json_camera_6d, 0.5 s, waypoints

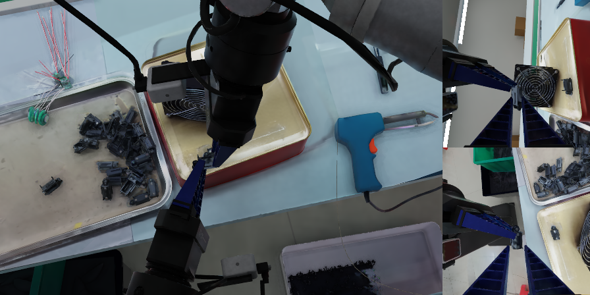R -8 9 698, -27 68 69, -7 -72 69, 25. L -26 30 706, 32 -88 36, 10 41 91, 15. Camera 855, 0 -33 -94
{"right": {"position": [-0.008, 0.009, 0.698], "rotation": [-0.962, -0.137, -0.237, -0.065, -0.725, 0.686], "gripper": 0.025}, "left": {"position": [-0.026, 0.030, 0.706], "rotation": [0.942, 0.255, -0.220, 0.103, 0.406, 0.908], "gripper": 0.015}}

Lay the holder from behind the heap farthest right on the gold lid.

{"right": {"position": [-0.008, 0.011, 0.700], "rotation": [-0.963, -0.136, -0.232, -0.065, -0.719, 0.692], "gripper": 0.006}, "left": {"position": [-0.026, 0.030, 0.707], "rotation": [0.942, 0.254, -0.220, 0.103, 0.406, 0.908], "gripper": 0.000}}
